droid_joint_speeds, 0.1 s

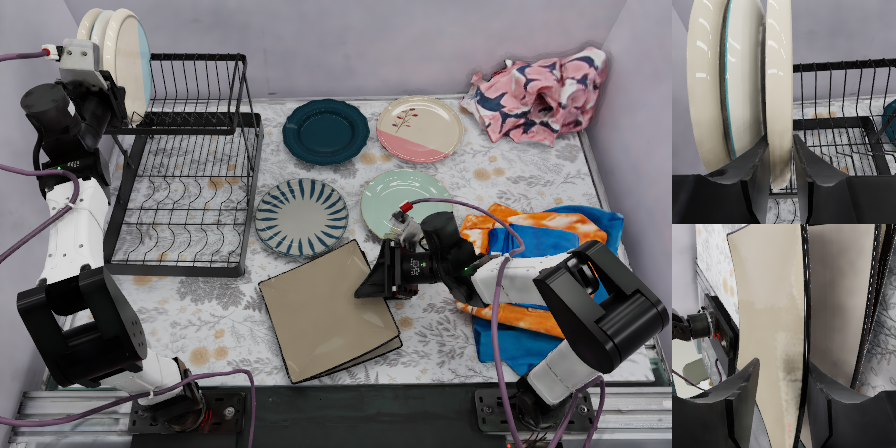R joints 34 91 30 23 -38 46, 207 -16 71, 17 86 -49, 23 -52 -82, 34. L joints 20 86 71 10 22 6, 474 415 333, 100 -3 -8, -3 -100 -6, 16. Camera -185 18 964, 52 2 -86, 0 -100 -2

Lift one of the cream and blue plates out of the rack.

[0.03, -0.10, 0.13, -0.36, 0.17, -0.15, 0.58, 0.07, 0.01, 0.09, -0.07, 0.19, -0.05, 1.00]
